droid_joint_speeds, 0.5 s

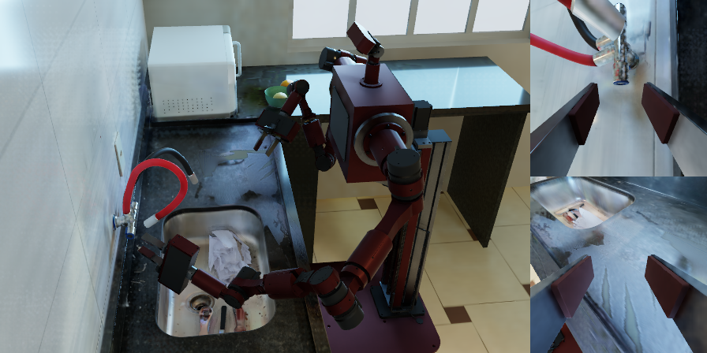R joints 108 -104 -63 -143 35 127 -41, 319 -207 257, 58 53 -62, 67 -74 0, 52. L joints 13 42 26 -86 -94 -54 105, 704 373 333, 80 -52 29, 29 -9 -95, 45. Camera 502 1559 1351, -9 -82 -56, -99 11 0

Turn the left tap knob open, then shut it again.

done
